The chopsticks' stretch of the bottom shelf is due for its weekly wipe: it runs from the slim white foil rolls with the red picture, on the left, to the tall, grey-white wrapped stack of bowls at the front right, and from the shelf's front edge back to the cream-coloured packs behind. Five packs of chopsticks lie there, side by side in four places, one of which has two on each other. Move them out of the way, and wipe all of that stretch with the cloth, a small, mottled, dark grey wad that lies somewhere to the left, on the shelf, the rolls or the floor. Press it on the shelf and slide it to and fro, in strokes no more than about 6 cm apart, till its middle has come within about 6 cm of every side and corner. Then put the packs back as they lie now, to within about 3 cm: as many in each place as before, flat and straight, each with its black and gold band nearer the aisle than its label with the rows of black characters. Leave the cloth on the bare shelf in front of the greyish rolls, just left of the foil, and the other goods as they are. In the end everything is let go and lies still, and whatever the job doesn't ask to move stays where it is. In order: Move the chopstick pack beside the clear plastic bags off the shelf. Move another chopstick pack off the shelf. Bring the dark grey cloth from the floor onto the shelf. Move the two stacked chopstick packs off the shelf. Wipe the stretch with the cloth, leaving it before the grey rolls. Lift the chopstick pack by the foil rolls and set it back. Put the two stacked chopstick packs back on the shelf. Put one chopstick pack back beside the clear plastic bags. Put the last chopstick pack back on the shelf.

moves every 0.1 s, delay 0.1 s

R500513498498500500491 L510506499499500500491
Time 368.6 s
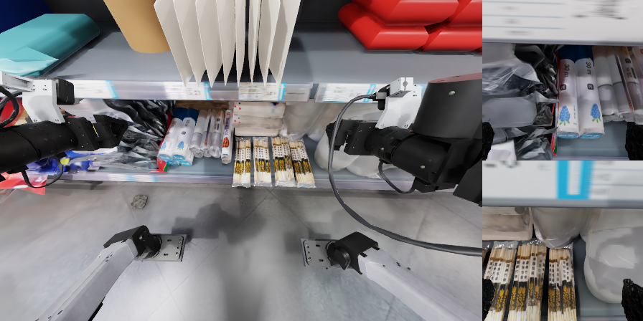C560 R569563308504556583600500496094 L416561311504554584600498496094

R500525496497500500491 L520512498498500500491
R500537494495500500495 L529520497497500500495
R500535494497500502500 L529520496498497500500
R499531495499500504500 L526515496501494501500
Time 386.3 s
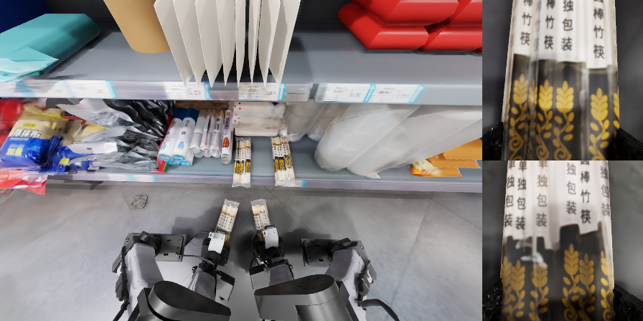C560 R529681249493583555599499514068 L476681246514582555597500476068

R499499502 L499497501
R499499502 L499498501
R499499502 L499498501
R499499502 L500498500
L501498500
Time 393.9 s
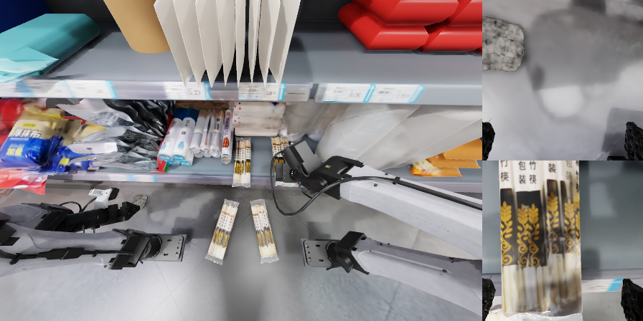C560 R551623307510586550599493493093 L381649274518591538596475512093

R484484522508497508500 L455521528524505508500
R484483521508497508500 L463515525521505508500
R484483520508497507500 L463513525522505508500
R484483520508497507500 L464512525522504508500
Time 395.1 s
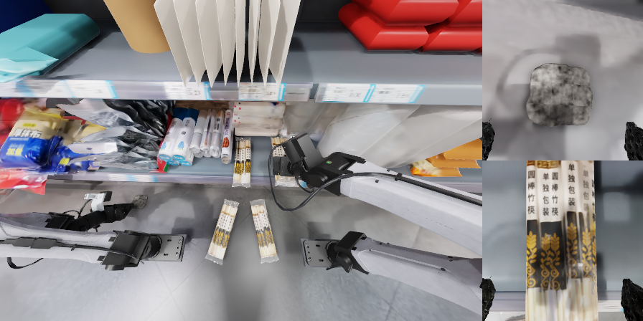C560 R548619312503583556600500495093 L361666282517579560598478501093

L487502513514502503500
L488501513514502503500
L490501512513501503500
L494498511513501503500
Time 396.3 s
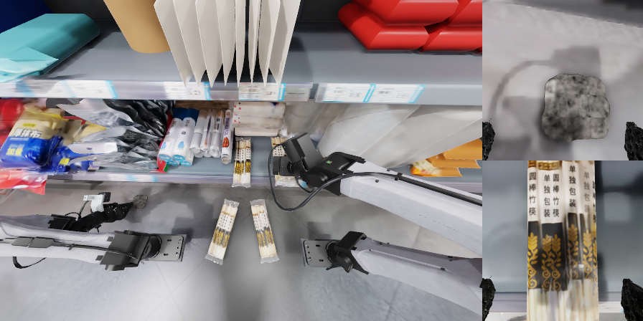C560 R547619312503583556600500495093 L357669284517573566598480498093

L499496504504500501500
L501498502
hold
L502501499
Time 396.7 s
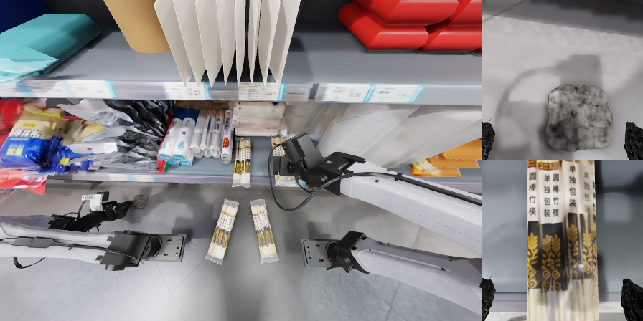C560 R547619312503583556600500495093 L356668286515570570598482496093

L502501499
L502501499
L502501499
L502501499
L502501499
L502501499
L502501499
L502501499
L502501499
L502501499
L502501499
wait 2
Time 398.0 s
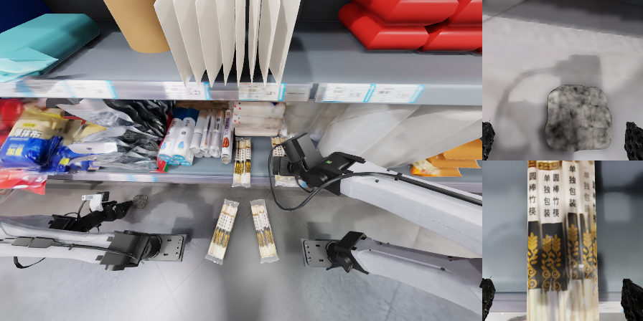C560 R547619312503583556600500495093 L356668286516570570598482496093

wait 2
R502507507500499500492 L497508503499501499460
R502515514500499500492 L494515507499503499460
R501524518501498500495 L491522511499504500471
R498528519502497502500 L488524514499504501491
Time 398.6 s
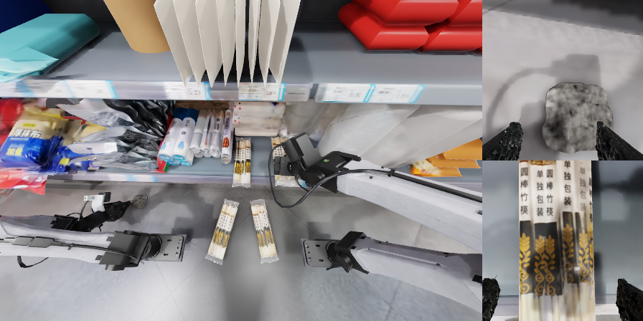C560 R549622314505584554600498494086 L356671286517570570598479496052

R495519513503496503500 L490515512500504502495
R496519507503497503500 L490513510500503503500
R495519504503497503500 L489511508500502504500
R496517503503498503500 L489509508500501504500
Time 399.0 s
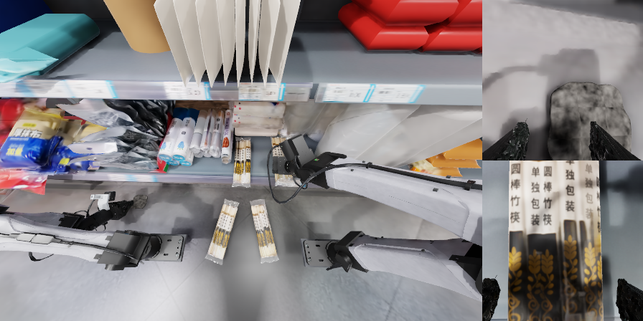C560 R549628318505584555600498495086 L356677288520570569597478494045

R497518501502498502500 L491508507500501503500
R497516502502498502500 L491505507501501503500
R498516502502498502500 L490505506501501503500
R498514500501498502500 L491504506501501503500
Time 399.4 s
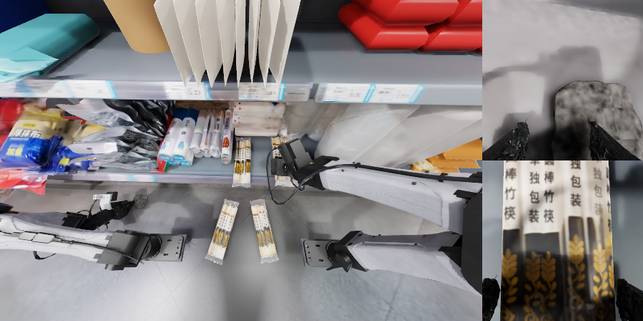C560 R548633318504583555600498495086 L356679289520570569597478493045

R499512499501498502500 L492502506501501503500
R498512500502498502500 L492502506501501503500
R499514499 L492502506500501503500
R500515498 L492502506500501503500
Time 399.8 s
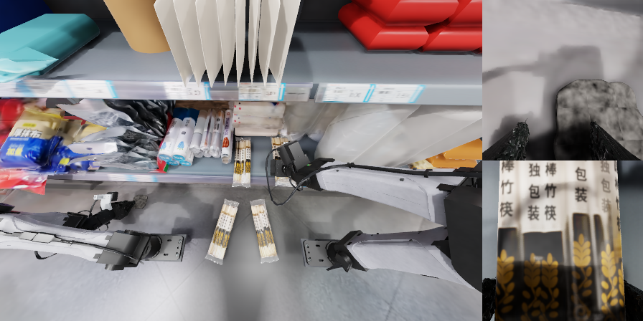C560 R548635319504583556600498496086 L356680289520570569597478493045

R500514499 L492503506501501503500
R499510499 L492503506501501503500
R499507499 L492502506500501503500
R500505499 L493502505500501503500
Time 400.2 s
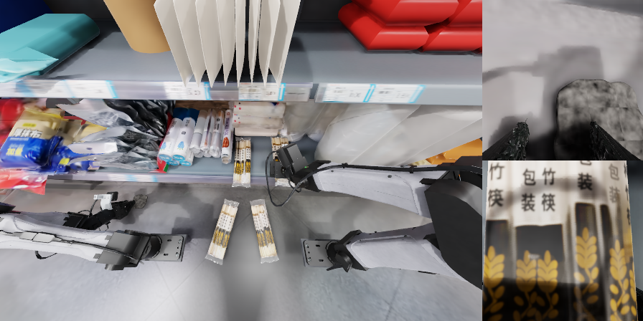C560 R548638319504583556600498496086 L355680289520570569597478493045

R500505498 L494502504
R500505497 L496502501
R500505497 L497502500
R500505498 L498501499
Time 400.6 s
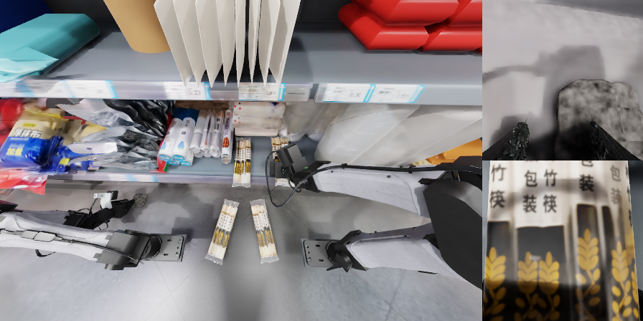C560 R548638319503582557600499496086 L354680291520570569598479492045

R501504497
R501504497
R501504496
R501504496
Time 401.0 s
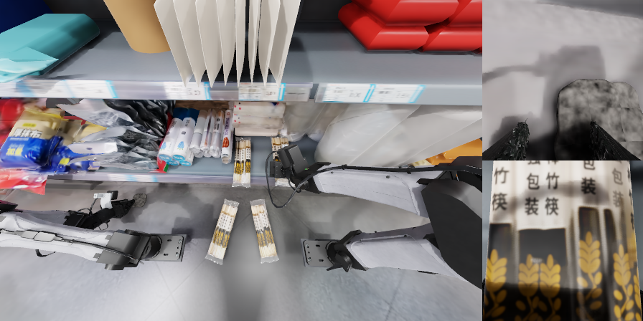C560 R548638319502581558600500497086 L354680291520570569598479492045

R501504496
R501504496
R501504496
R501501496498500500460 L499502499500500501460
R501498496498500500460 L500503499500500501460
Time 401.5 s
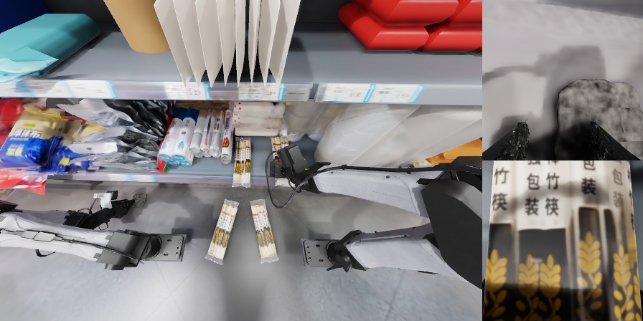C560 R548638320502581558600499497077 L354680291520569569598480492035

R499499494497500501460 L500504499499500501477
R500500494497501501460 L505505497497500498490
R500500494497501500460 L506504496497500498490
R500500494497501500490 L506503496497500498490
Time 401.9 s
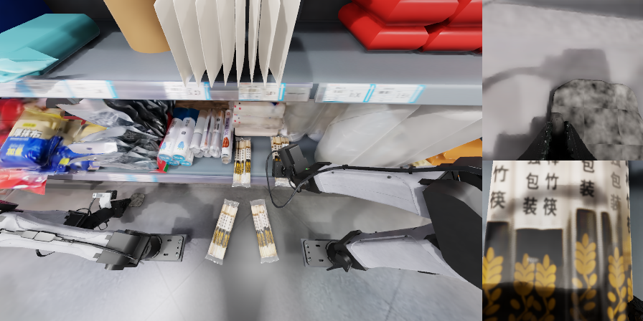C560 R548638320502581559600499498068 L352680292518569570598483492011

R501500494497501500490 L506503496497500498490
R501500494497501500490 L506503497498500498490
R501500494497501500490 L506492496498500497490
R500499496 L506484496498500497490
R501499497 L506478496498500497490
R501499498 L506477497498500497490
R500499498 L506474498
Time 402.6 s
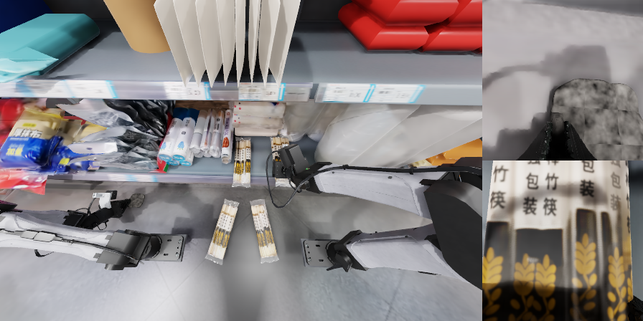C560 R548638319502582558600499498068 L352680290517571568598483493011

R500499498 L505470501502501497490
R501499498 L505468503504500497490
L504467504505500498490
L504467505505501498490
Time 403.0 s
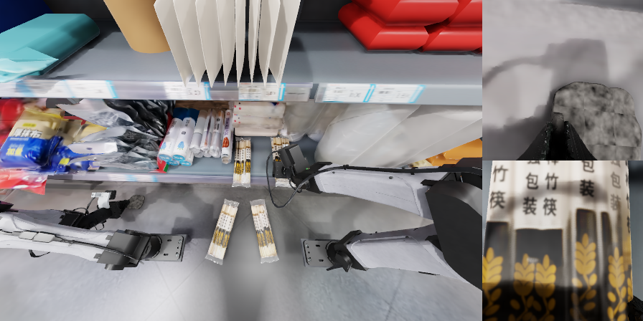C560 R548638319502582557600499497068 L353678289518573565598482493011

L504467505505501497490
L504467505505500498490
L503469505506500498490
L504472505506500498490
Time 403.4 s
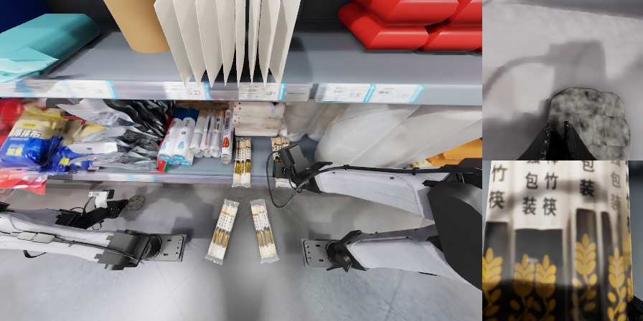C560 R549638319503582557600499496068 L353675289518574565598482493011

L504475506506500497490
L504476506506500497490
L503476506506500498490
L503476506506500498490
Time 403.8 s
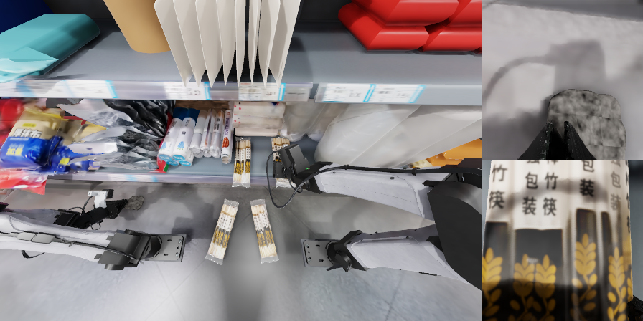C560 R549638318503582557600499496068 L353674289518574565598482493011

L502478506506500498490
R499499501 L502484506506500498490
L503491504504500498490
L503496502503500499490
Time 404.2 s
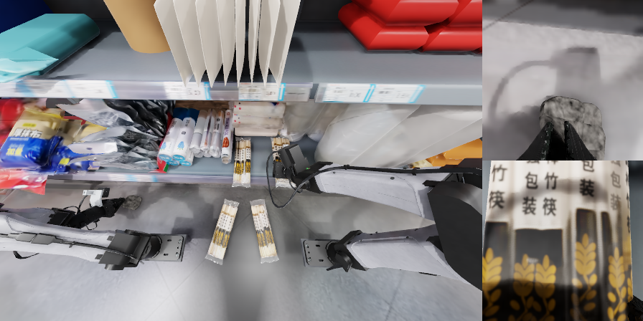C560 R549638318503582557600499496068 L353669290519572567598481493011

L501498501
hold
L498499500
L498500499
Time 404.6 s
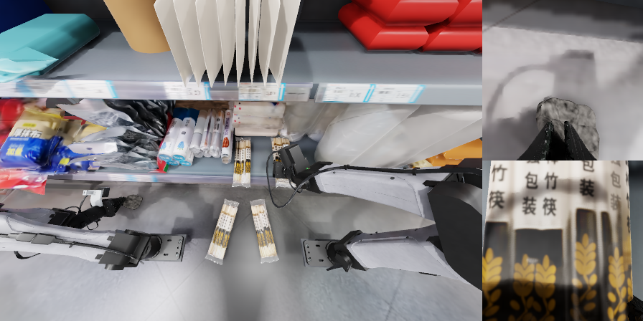C560 R549638318503582557600499496068 L354668290520570569598480492011

L498500499
L498501499
L498501500
L498501500
L498501500
L498501500
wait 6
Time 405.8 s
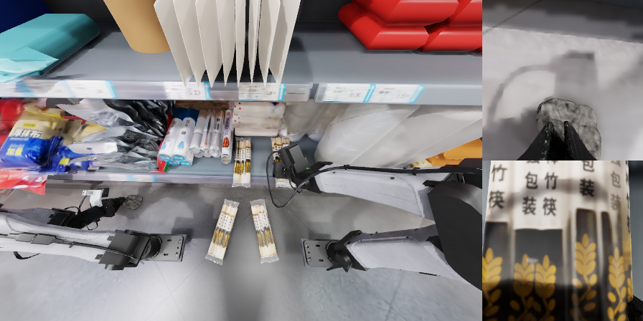C560 R549638318503582557600499496068 L354668290520570569598481492010

hold
hold
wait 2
R500488497 L508491497497500499490
R500477493 L516481494494499500490
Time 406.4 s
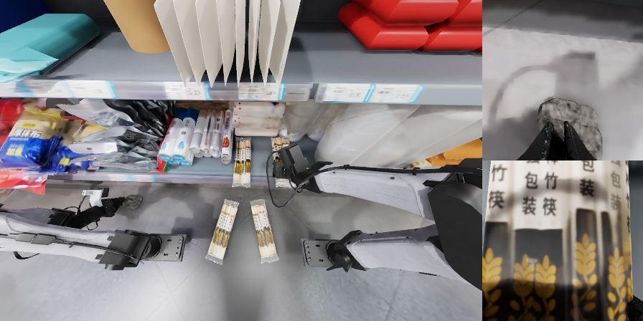C560 R549638318503583556600499496068 L354668290519570569598481492010

R498472483 L524471491491498500490
R496471477 L527466490489497499490
R495470476505502501490 L528467489488497497490
R499479484505503501490 L526481492489498495490
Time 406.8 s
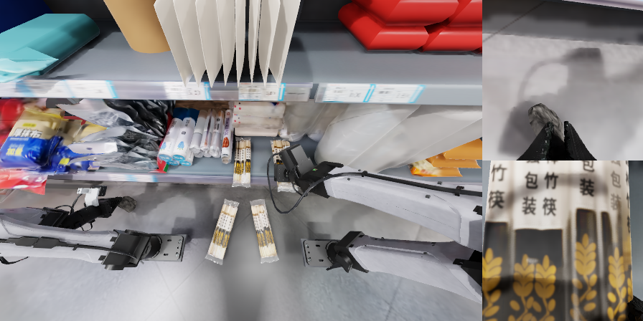C560 R547632311500585552600500500068 L358658288514574565599486495010

R504489478505505499490 L530483490488497493490
R506497472504506497490 L535482488487496492490
R503498464505505497490 L540474486486496492490
R504495477506506498490 L531478489489497494490
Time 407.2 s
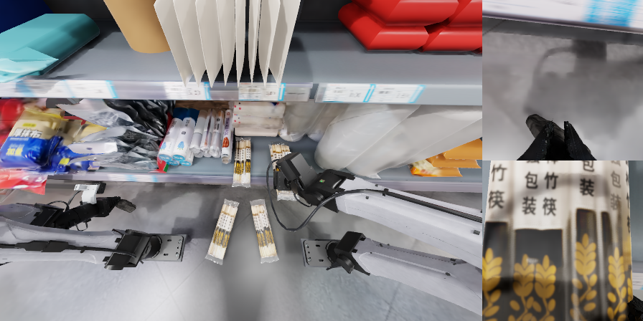C560 R544629300498586551600501501068 L365649286512580559599487498010

R503493480507507498490 L532480488488497493490
R501494479508507498490 L537482486487496491490
R498495471508506498490 L543477485485496491490
R501496479507506498490 L535481487488496492490
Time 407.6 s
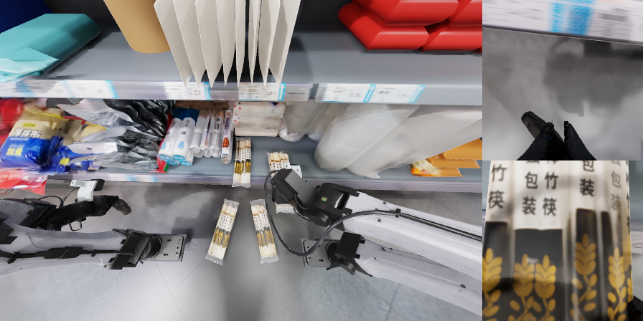C560 R541628289498586551600501502068 L371639284510584553599488501010

R503496481507507498490 L536482487488497492490
R501496480508507498490 L541484486487497491490
R496495474509505498490 L546480486487498492490
R498494483509506499490 L538484488489498493490
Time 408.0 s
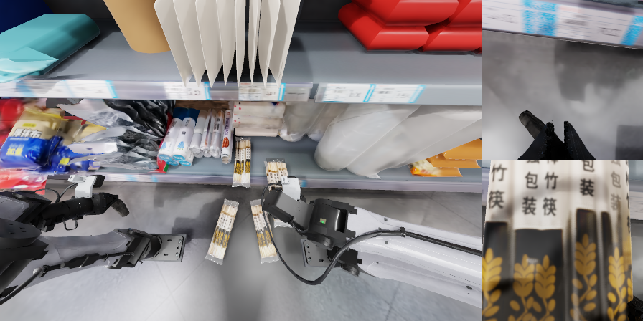C560 R537629278498587550600501504068 L379630282509588548599489502010

R499494485509506499490 L539486488489498492490
R497493483509505499490 L543488488489498491490
R492493476509502499490 L547483490489499493490
R493493485509502500490 L538487490490499494490
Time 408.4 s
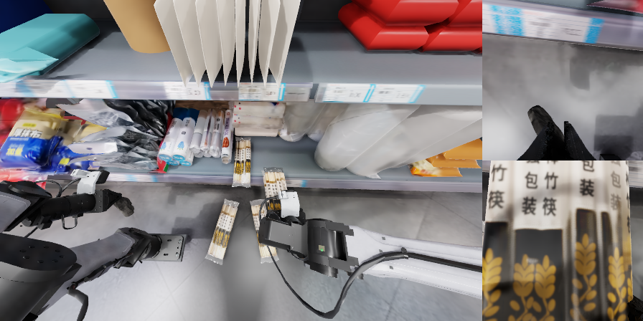C560 R535629267496587550600501505068 L389623282509590543599489501010

R495495486510502500490 L539489490491499493490
R495497483510500499490 L540490491491499493490
R493498476510497498490 L545485494492501495490
R493496485510498500490 L535488494493500496490
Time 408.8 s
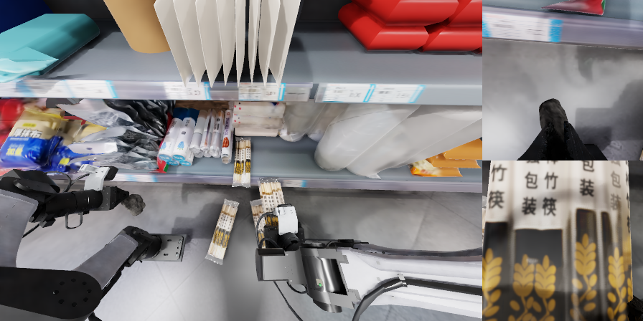C560 R531630256494587549599501510068 L400617282512591540599488498010

R496507494510500500490 L533489495494499496491
R499518499510501500490 L534489497494499497491
R498528498510499500490 L539485501496502499491
R496524500509499502490 L528487500496499499491
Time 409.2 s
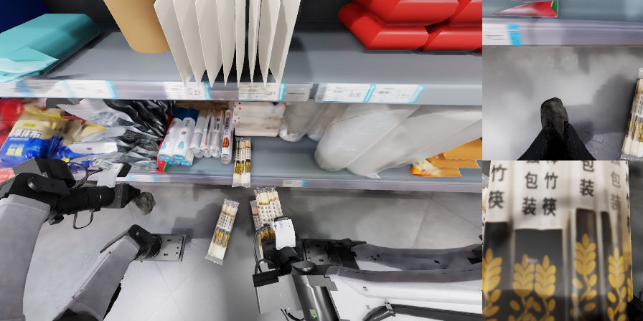C560 R530634249494587550599499513068 L413614282517591538599486490010

R496527505509500503490 L525487501497497500491
R495532509508501504490 L526486504498497500491
R498540511508500503490 L534483507499499501491
R498531511508500503490 L523484507500496502491
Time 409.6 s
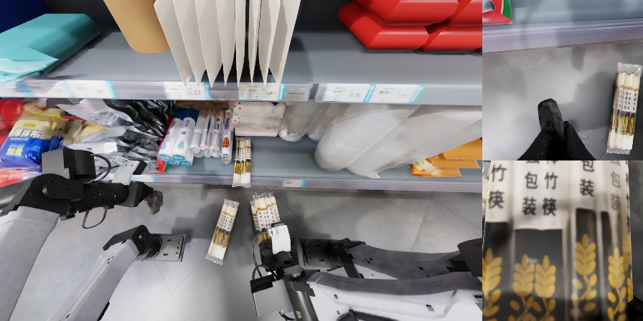C560 R530644247495586550599498513068 L425611283521591535597484482010

R495530510508499504490 L521485509501494502491
R493533509507499505490 L523487511502493502491
R497540510508499504490 L531484515504495503491
R500531511508499503490 L522483518506493502491
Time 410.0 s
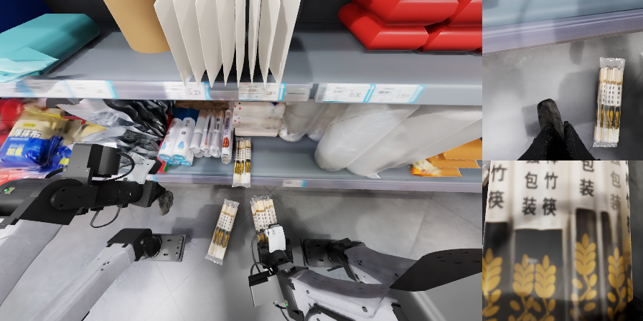C560 R529655247495586551599498513068 L437609282523592531596484476010

R498523510507499505490 L522482523508491502491
R496517510507499505490 L525484526509490501491
R499519510507499504490 L536485527510493501491
R503515512508499502490 L527485527510492500491
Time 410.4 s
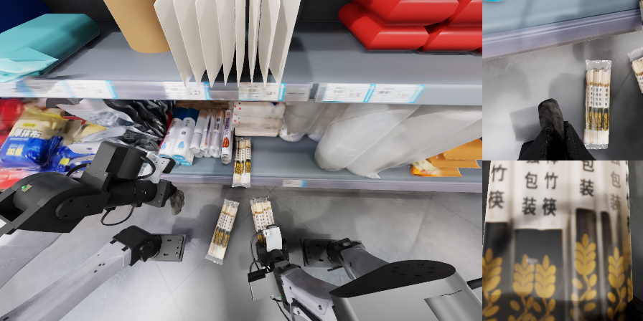C560 R528664247493586551599500513068 L447607282523592532595485473010

R504513512508499502490 L529484529511491499491
R504512511508499501490 L533484531512491499491
R506514512508499500490 L543484530513493498491
R507510512508499500490 L534484528513492497491
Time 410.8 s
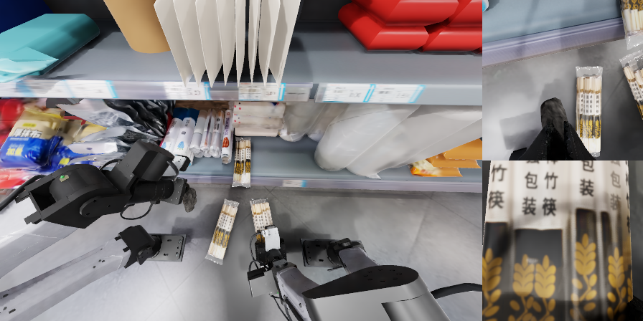C560 R528669247493586550599501513068 L457607284522592533595488473010

R504507511508499501490 L534485529513491497491
R503506511508499501490 L538485530514491496491
R505507512508500500490 L547486531514493496491
R505505512508500500490 L539486528513493496491
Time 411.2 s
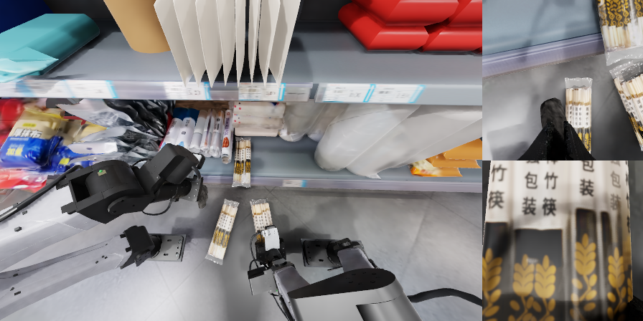C560 R528672247493586551599500513068 L468608287521591537596489473010

R503503511508499501490 L539485530513492495491
R503503511508499501490 L542484532514491495491
R504504511508499500490 L549486533514492495491
R504504511507499500490 L540487529512492496491
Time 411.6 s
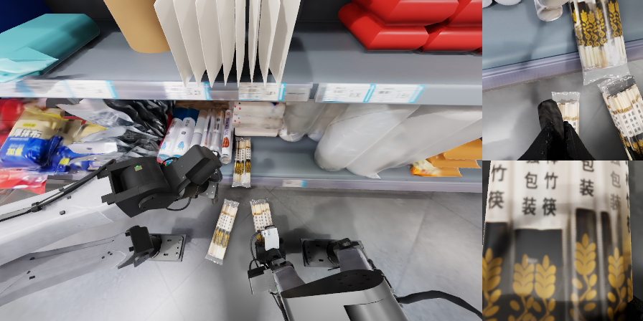C560 R528674247493586551599501513068 L479608291520589542596490474010

R504503510507499500490 L540487530513491495491
R504503509506499501490 L542487531513491495491
R505504509506500500490 L549489533513491496491
R505504508506500500490 L539489529512492496491
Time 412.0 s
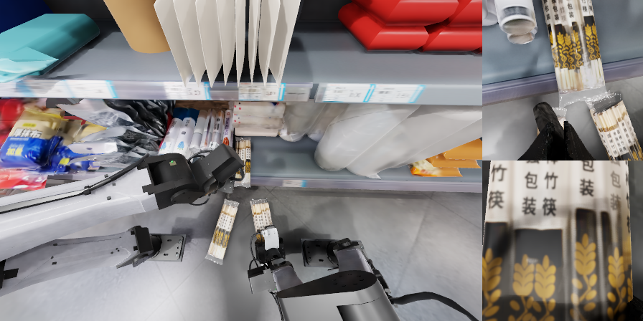C560 R528674248492585553599501513068 L490609296520586547597490477010

R505503508505500500490 L539489530512491496491
R505503507505499500490 L539489531513490496491
R505502507505499500490 L547491534513489496491
R505502507505499500490 L538493529512490496491
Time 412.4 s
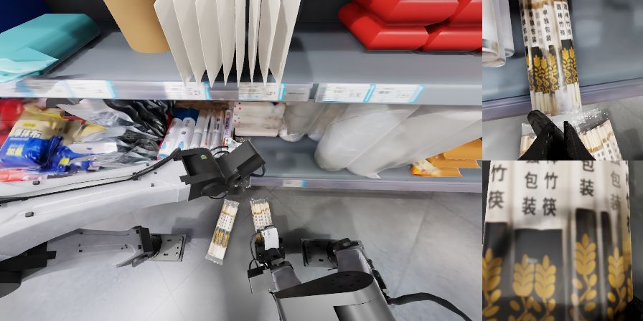C560 R528674248492584553599501513068 L501609301518584551598490481010

R505502507504500500490 L536493529512490496491
R505500506 L537493531512489497491
R505499504 L545493535512488497491
R504499503 L536495528511490498491
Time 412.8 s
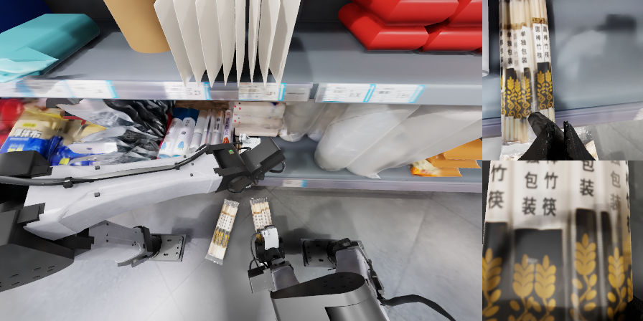C560 R528675249491583555599501514068 L512609308517581557598489486010

R503499503 L532498526511489499491
R503499503 L532499526511489499491
R503499503 L539500530511488499491
R503499502 L528504523509490501491
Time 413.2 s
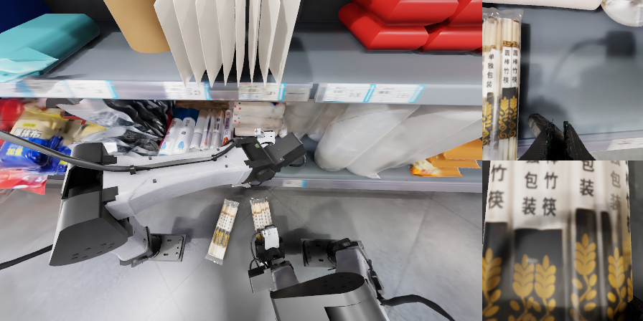C560 R528675249491583555599502514068 L524609315516576562599486492010

R502499502 L526509518507491503491
R501499502 L528512514506492504491
R501499502 L537514515507493503491
R501499502 L526516510506494504491
